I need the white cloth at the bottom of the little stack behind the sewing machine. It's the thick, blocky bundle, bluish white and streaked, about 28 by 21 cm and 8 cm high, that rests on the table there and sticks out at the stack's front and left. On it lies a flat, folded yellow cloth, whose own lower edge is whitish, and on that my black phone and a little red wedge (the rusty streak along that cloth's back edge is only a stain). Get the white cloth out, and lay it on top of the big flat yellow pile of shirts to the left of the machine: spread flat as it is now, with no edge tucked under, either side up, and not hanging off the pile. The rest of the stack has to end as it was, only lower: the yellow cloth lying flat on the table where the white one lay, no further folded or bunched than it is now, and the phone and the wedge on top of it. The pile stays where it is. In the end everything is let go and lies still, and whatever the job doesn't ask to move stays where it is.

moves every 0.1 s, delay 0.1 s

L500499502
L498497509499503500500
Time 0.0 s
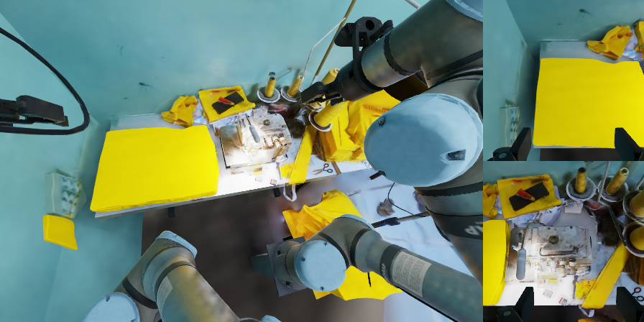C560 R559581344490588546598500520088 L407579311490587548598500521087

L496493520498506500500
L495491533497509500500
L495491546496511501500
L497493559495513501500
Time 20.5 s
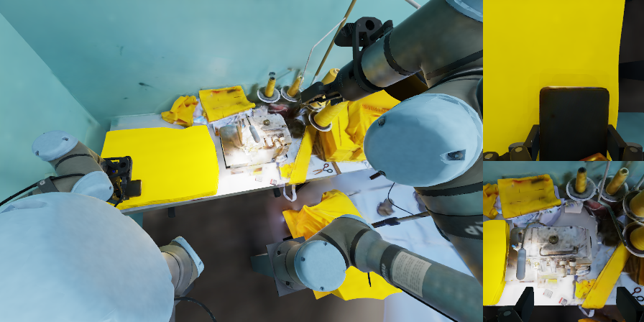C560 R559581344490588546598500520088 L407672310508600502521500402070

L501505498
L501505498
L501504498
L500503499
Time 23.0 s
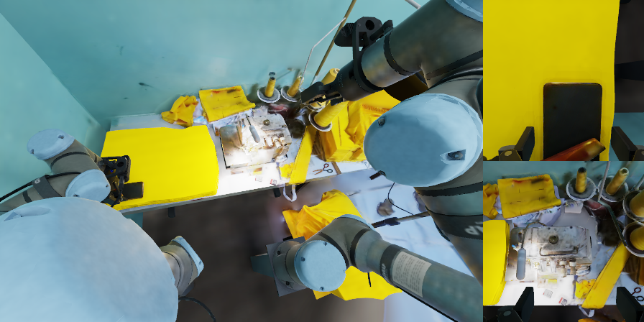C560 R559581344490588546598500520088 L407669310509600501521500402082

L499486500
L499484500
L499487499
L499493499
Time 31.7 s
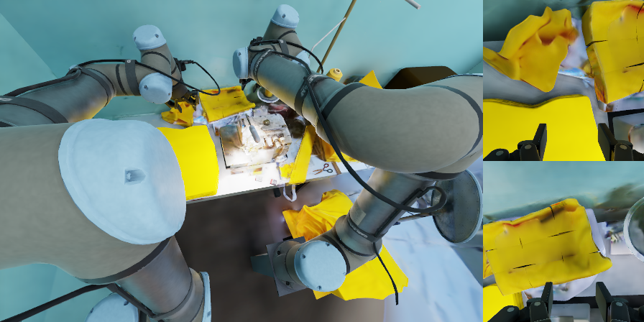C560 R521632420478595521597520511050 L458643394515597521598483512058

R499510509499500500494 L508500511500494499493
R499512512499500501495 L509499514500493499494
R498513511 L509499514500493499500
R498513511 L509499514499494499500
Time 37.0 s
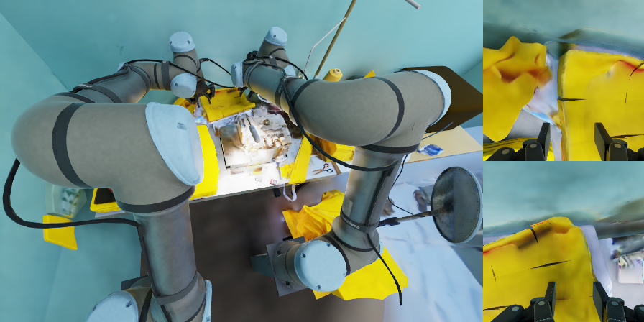C560 R520651433476595519597522511044 L471656417513596523593480531051

L500504501
L499504501
L499502501
L499503500
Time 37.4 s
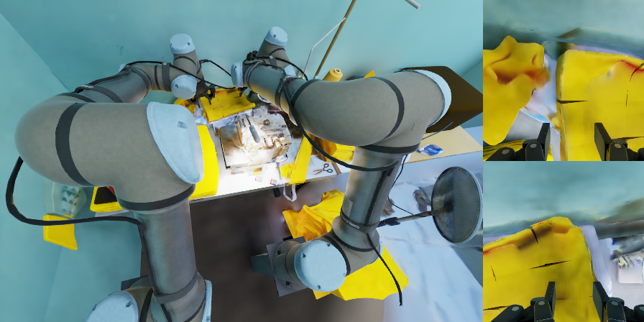C560 R520651433476595519597522511044 L471657417514596523593480531051

L499502501
L500503501
L500504501
L500503501
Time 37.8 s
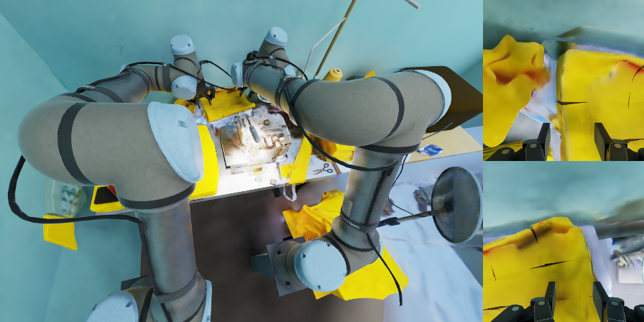C560 R520651433476595519597522511044 L471658417514596523593480531051

L500502500
L500502500
L500503500
L500504500
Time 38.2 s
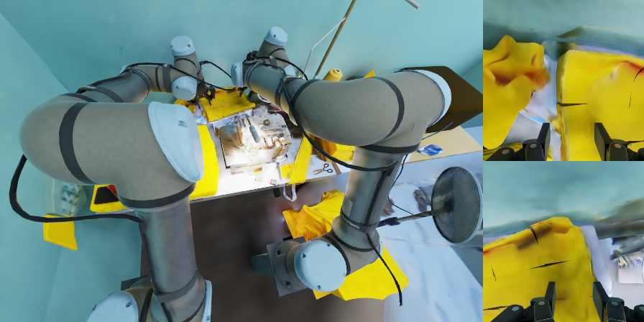C560 R520651433476595519597522511044 L471659418514596523593479531051

L501504500
L501504500
L501503500
hold
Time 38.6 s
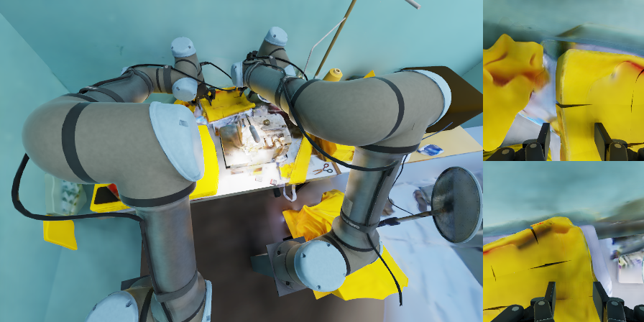C560 R520651433476595519597522511044 L472660418514596523593479531051

hold
L500501500500500500460
L500501500500500500460
L500501500499500500460
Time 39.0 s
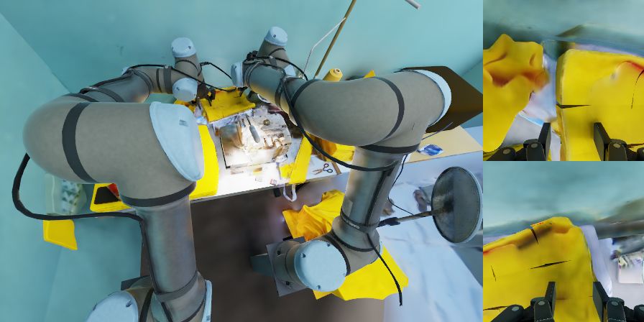C560 R520651433476595519597522511044 L472660418514596523593479531034

L499501499499500500466
L500500500500500500480
L500499500500500500490
L500498500500500500491
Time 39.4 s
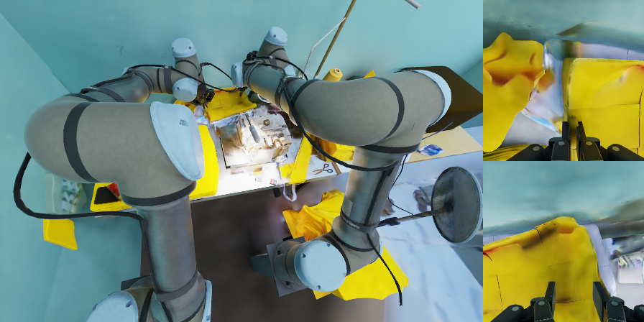C560 R520651433476595519597522511044 L472661418513596523593480531009

L500498500500500500491
hold
hold
hold
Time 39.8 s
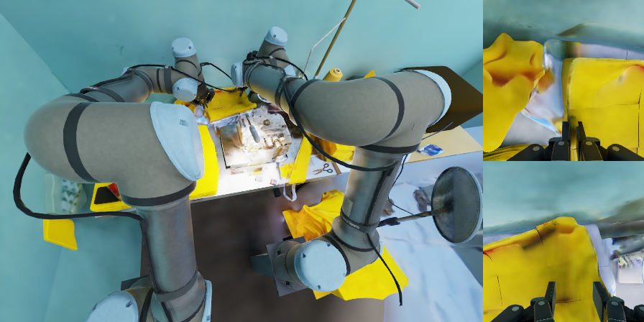C560 R520651433476595519597522511044 L472660418514596523593480531009

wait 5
L497498498
L494496497
L491495495
L490495495
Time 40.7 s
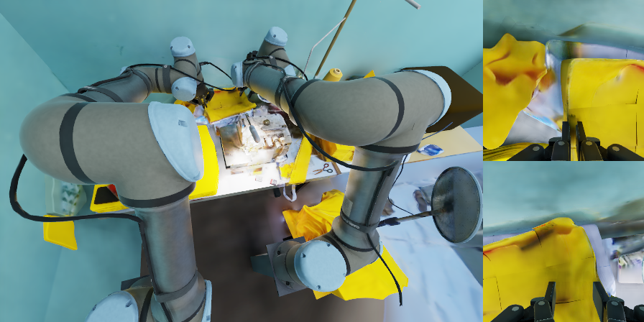C560 R520651433476595519597522511044 L470659417514596523593480531009

L493497497
L497499499
hold
hold
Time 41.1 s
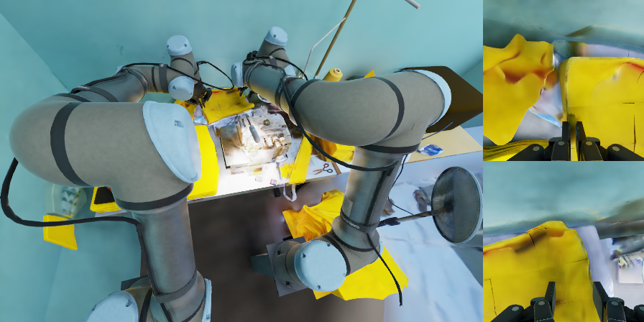C560 R520651433476595519597522511044 L469658416514596523593480531009

R502504501
R503508503500499500500
R504511503
R503510503500498500500
R502508503
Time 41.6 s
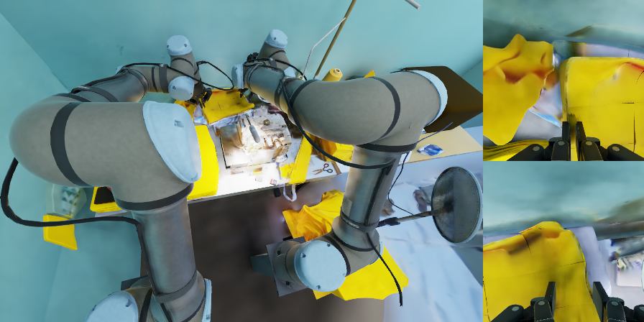C560 R521654434476595519597522512044 L469658416514596523593480531009

R502508502500498500500
R501505502
R501504501500499500495
R501505502500500500495
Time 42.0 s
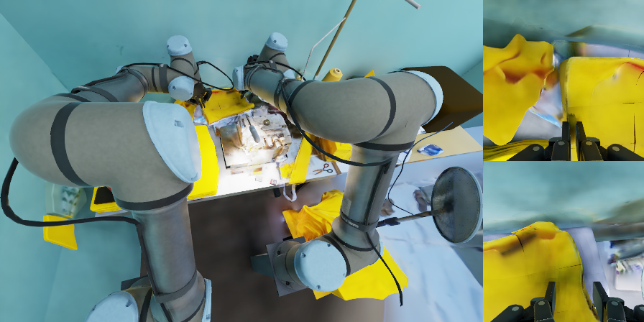C560 R522657435476595518597522514044 L469658416514596523593480531009

R501505502
R501505502
R500504501500499500500
R500505501
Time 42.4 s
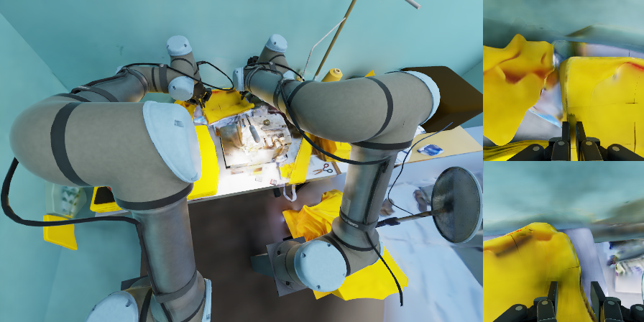C560 R522658435476595518597522514039 L469658416514596523593480531009

R500504501
R500503501
R500503500
R499503500
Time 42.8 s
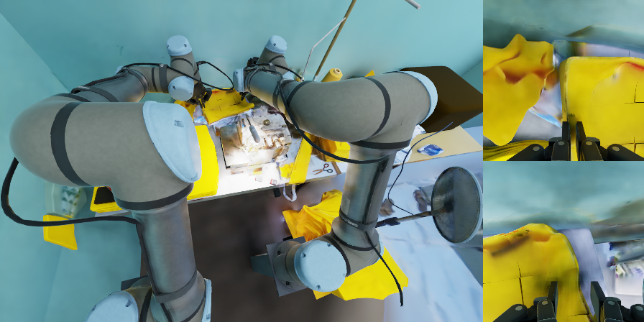C560 R522660436476595518597522514039 L469658416514596523593480531009

R499503500
R499504500
R499504500
R499504500
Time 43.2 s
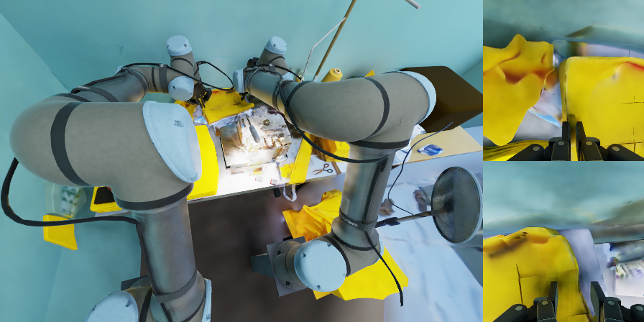C560 R522660436476595518597522514039 L469658416513596523593480531009

R499503500
R499504500
R499504500
R499505500
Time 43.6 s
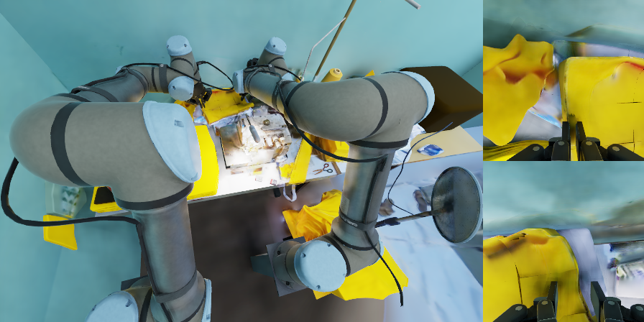C560 R522661436476595518597522514039 L469658416513596523593480531009

R499505500
R499505499
R499504499
R499503498
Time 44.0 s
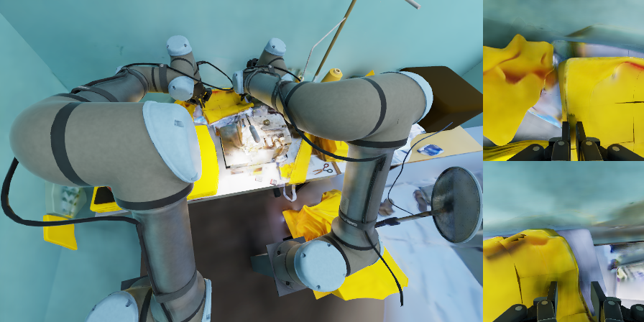C560 R522661436476595519597522514039 L469658416514596523593480531009

R499503498499499500461
R499503498499499500461
R499503498499500500463
R499501498499500500477
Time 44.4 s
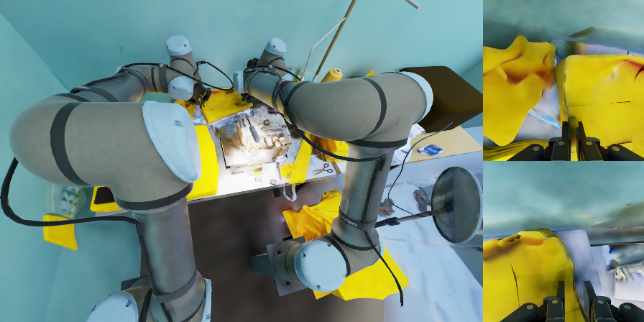C560 R523661437477595519597521515006 L468658416513596523593480531009

R498499498499500501495 L503500500
R498499498 L502500500
R498499498
hold
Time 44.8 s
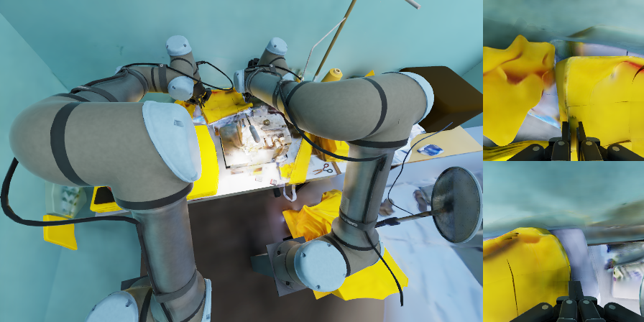C560 R523661437476595518597522514001 L468658416513596523593480531009

hold
hold
hold
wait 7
R498495499500499500516
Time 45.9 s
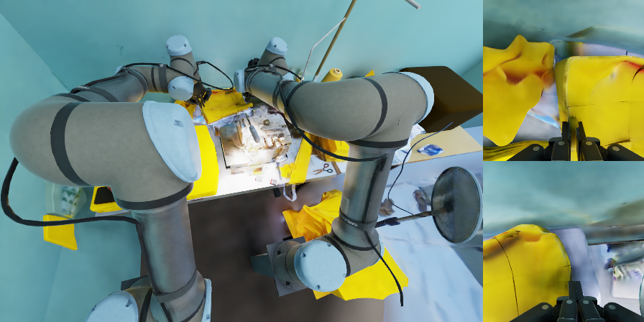C560 R523661436476595518597522514000 L468658416513596523593480531009

R497492498500499500516
R496489497500499501515
R494493497
R491493495497492502527 L502495498
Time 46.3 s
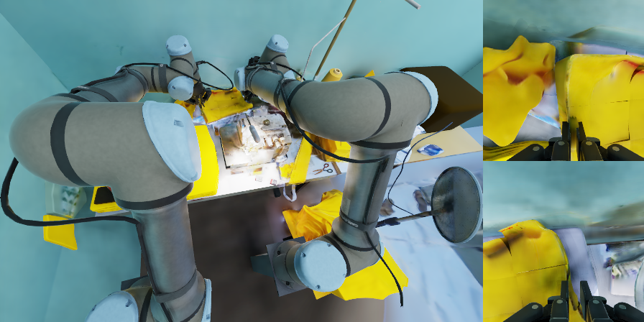C560 R523658436475595518596522515016 L468658416513596523593480531009

R488492493495484503527 L503491496
R490494495496487503525 L503489496
R494501497498494502512 L502492497
R500504499 L501495497
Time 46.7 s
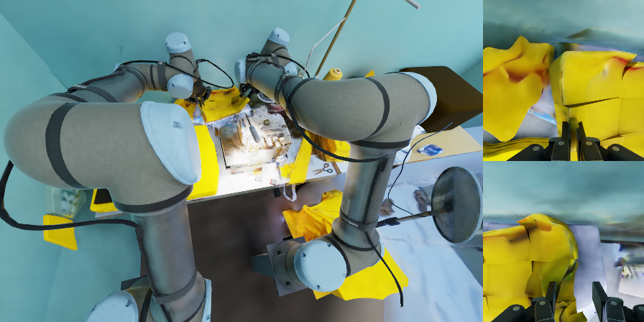C560 R520655434471595510593526527043 L469656415513596523593480531009

R500504499 L500494498
R501504500 L500494498
R501504500 L499495499
R501503500 L499495499
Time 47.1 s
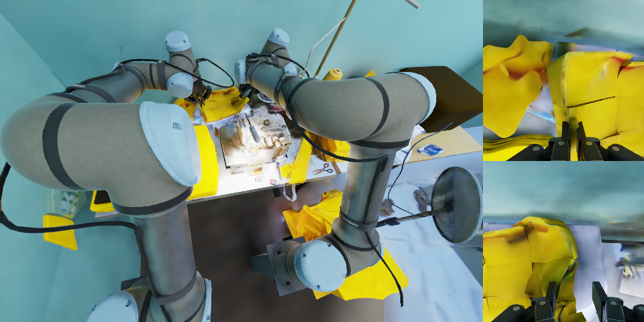C560 R520655434470595510593526527043 L469654415514596523593480531009

R501502500 L499495499
R501502500 L499495499
L499495499
L498495499
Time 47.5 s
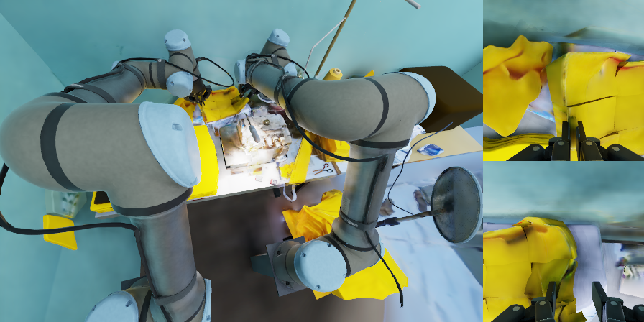C560 R520656434471595510593526527043 L469654415514596523593480531009

L498495499
L498495500
L498495500
L498494500
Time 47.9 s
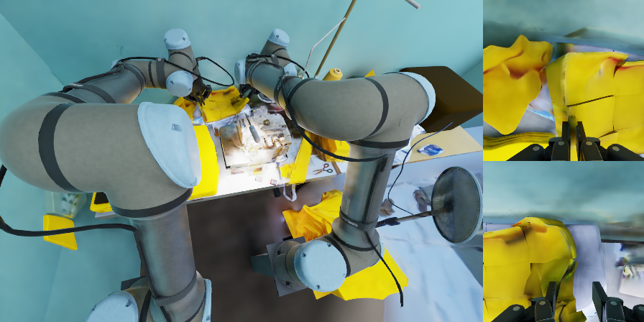C560 R520656434471595510593526527043 L469653414514596523593480531009

L498494500
L497494500
L497496500
L498496500
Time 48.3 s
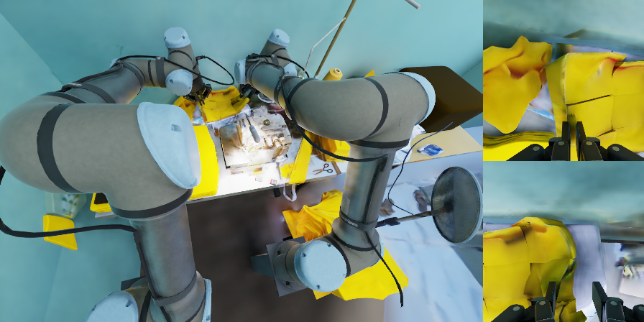C560 R520656434471595510593526527043 L469652414514596523593480530009

L498497500
L498497500
L498497500
L498498500
hold
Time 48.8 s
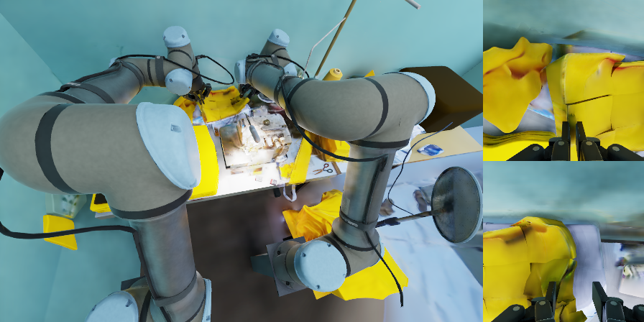C560 R520656434471595510593526527043 L469651414514596523593480530009

hold
hold
hold
R502498500500500500493
R503495500500500500493
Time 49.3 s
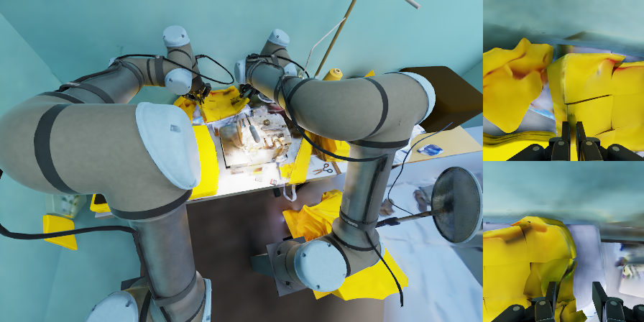C560 R520656434471595510593526527042 L468651414514596523593480531009

R503491499500500500492
R502488500
R501486500
R500486500
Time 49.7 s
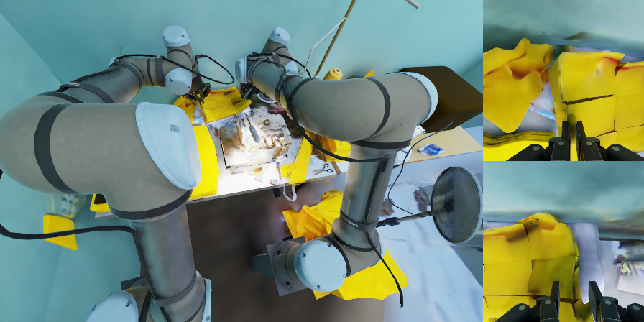C560 R521654434471595509593526527034 L468651414514596523593480531009

R500489500
R500492500
R500495500
R500496500
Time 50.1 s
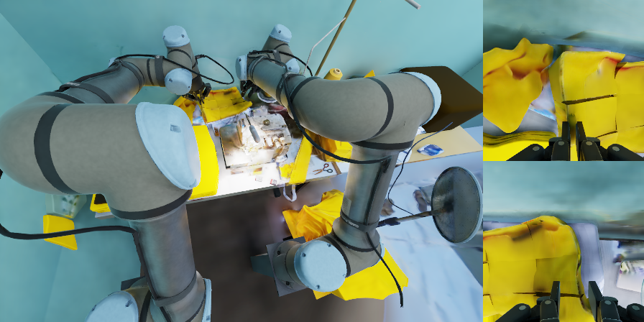C560 R521652434471595509593526527034 L468651414514596523593480531009

R500496500
R500497501
R500497501
hold
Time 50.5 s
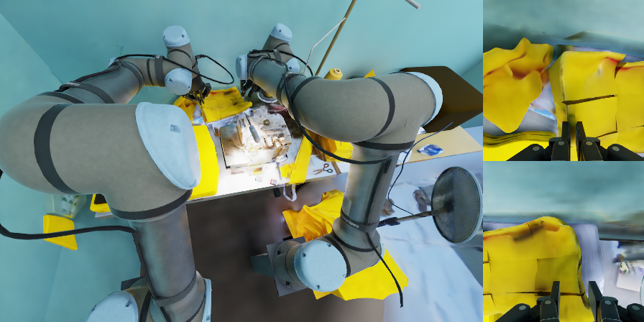C560 R521651434471595510593526527034 L468651414514596523593480531009

hold
hold
hold
hold
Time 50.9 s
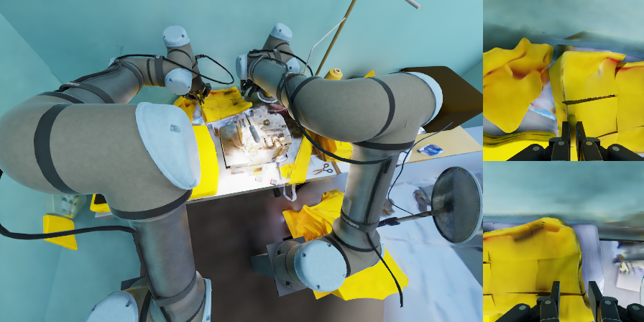C560 R521651434471595510593526527034 L468651414514596523593480531009

hold
hold
hold
hold
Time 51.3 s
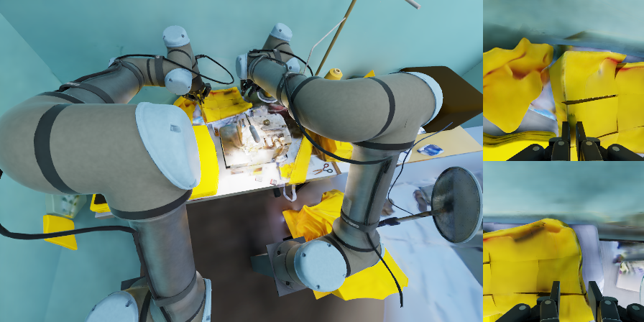C560 R521651434471595510593526527034 L468651414514596523593480531009

R499505501501501500506
R499509501501501500506
R499513501501501500505
R498513501
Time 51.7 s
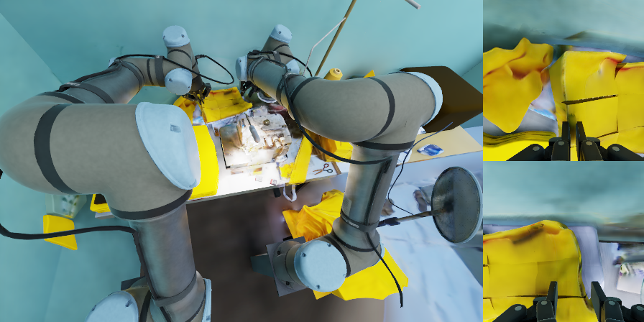C560 R521652434470595512593526527040 L468651414514596523593480531009

R498514501
R498512501
R499512500
R499511500
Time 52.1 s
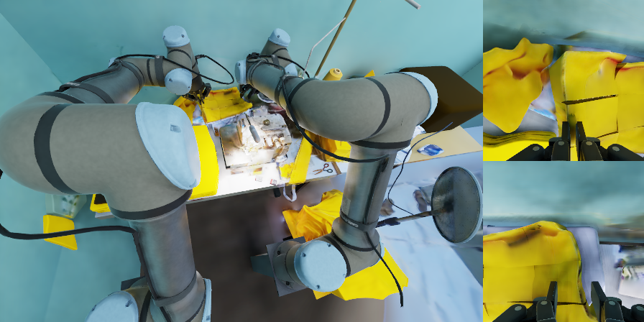C560 R520655435470595512593526526040 L468651414514596523593480531009

R499511500500500499500
R499510500
R498509500
R499509500
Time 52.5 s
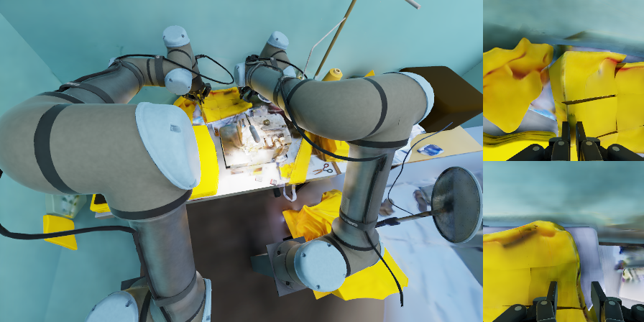C560 R520658435471595512593525526040 L468651414514596523593480531009

R499508500
R499507500
R499507499
R499507499
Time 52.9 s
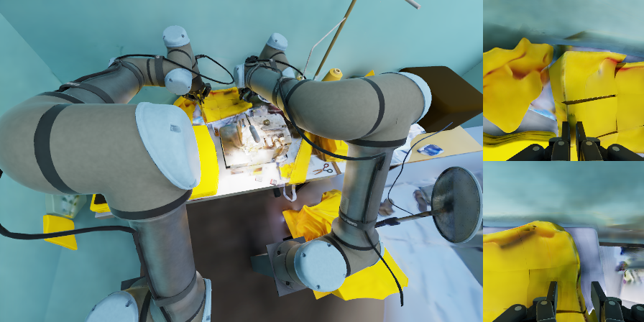C560 R520659436471595512593525526040 L468651414514596523593480531009

R499507499
R499507499
R498507499
R498507499
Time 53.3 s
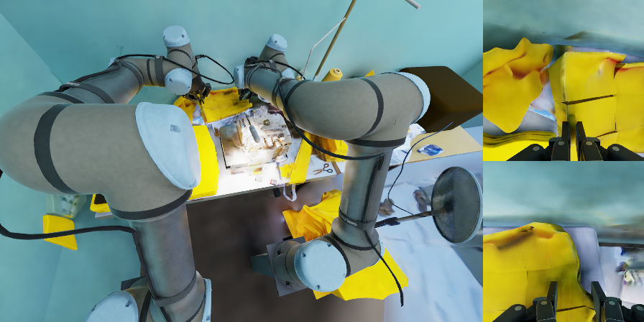C560 R520660436471595512593525526040 L468651414513596523593480531009

R498507499
R499507499
R498507499
R498508499
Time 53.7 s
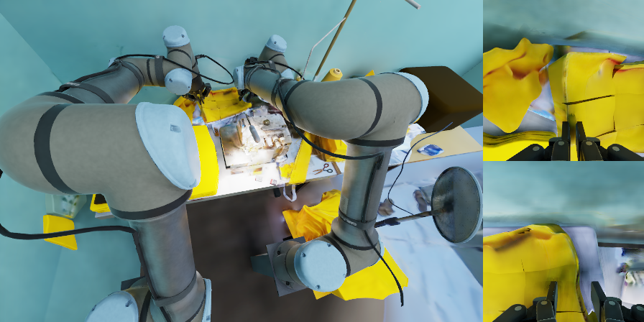C560 R519661436471595512593525526040 L468651414513596523593480531009

R498507499
R499507499
R499506499
R499505499
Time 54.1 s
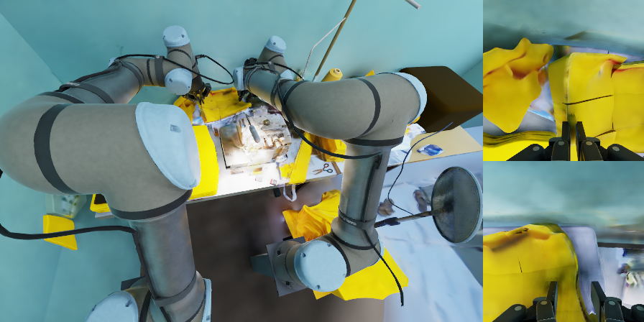C560 R519662436471595512593525526040 L468651414513596523593480531009

R499504499500500500461
R499504499500500500461
R499503499500500500463
R499502499500500500478
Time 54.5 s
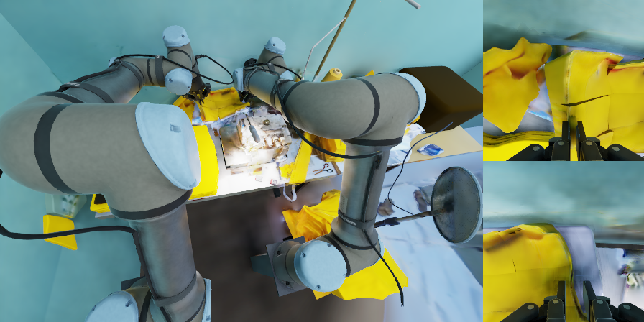C560 R519662436471595513593525526011 L468651414513596523593480531009

R499502498500500500490
R500502499500500500490
R500501498499500500490
R500501499
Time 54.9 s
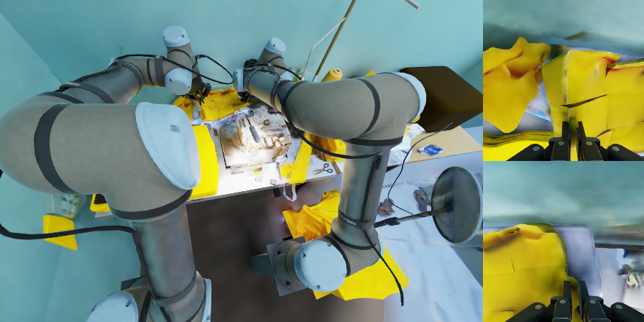C560 R519662436471595513593525526011 L468651414513596523593480531009

hold
hold
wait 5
R499495499 L501496500
R498489498 L502492500
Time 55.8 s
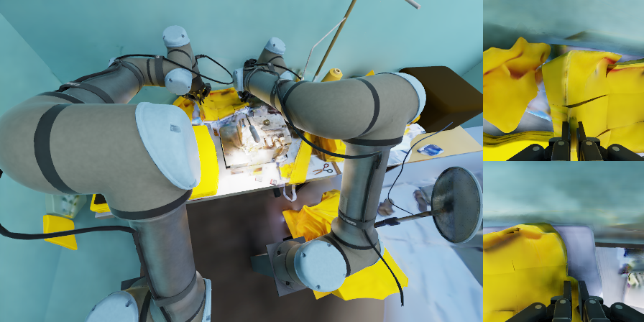C560 R519662436471595512593525526011 L468651414513596523593480531009

R497488498 L502491500
R497484500 L502490500
R497482500 L502490500
R497482500 L503490500
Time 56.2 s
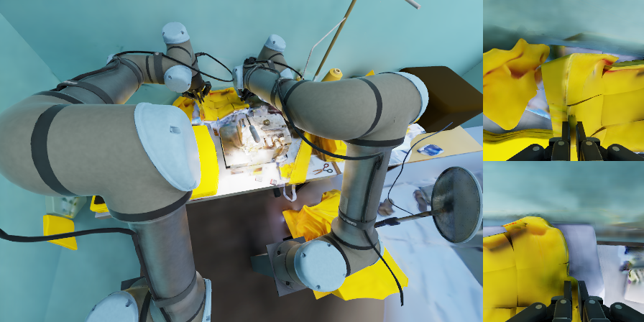C560 R518659435471595512593525526010 L469648414514596523593480531009

R497483499 L503490500
R497483499 L502490500
R497480499 L502489500
R497479499 L502489500
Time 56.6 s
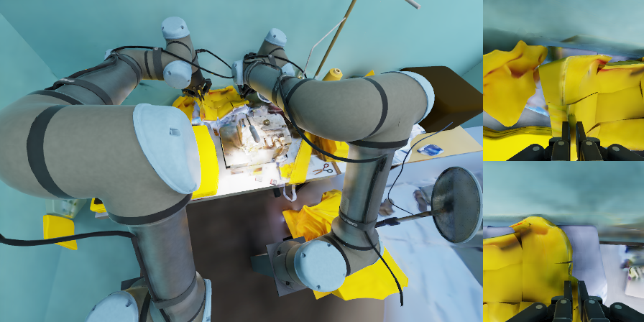C560 R517654434471595512593525526010 L469645414514596523593480531009

R497479498 L502489499
R497480497 L501489499
R498480497 L502489499
R499485498 L501491499
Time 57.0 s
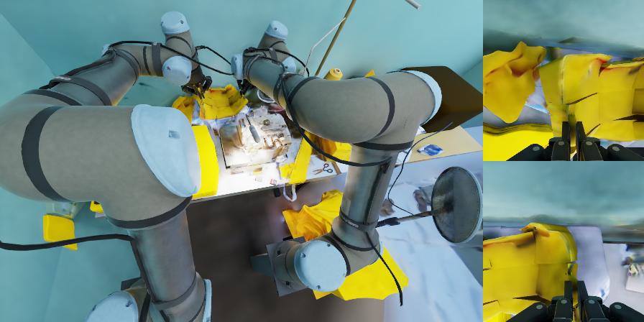C560 R516648433471595512593525526009 L470641413514596523593480531009

R498484499 L501492499
R498484498 L501491499
R497480498 L501490498
R498480497 L501489499
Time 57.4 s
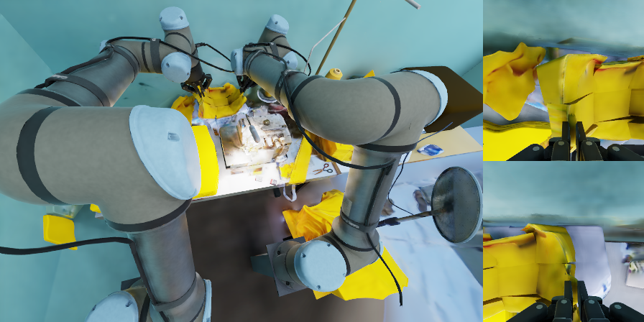C560 R515643432471595512593525526009 L470638413514596523593480531009

R498484498 L501492499
R499484498 L501492499
R498483498 L501491499
R498480498 L501489499
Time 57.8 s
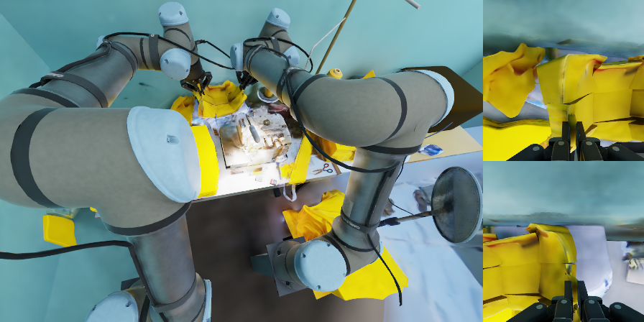C560 R515638431471595512593525526009 L470636412514596523593480531009

R497480497 L502489499
R498485498 L501492499
R499490499 L501495500
R501495501 L500498500
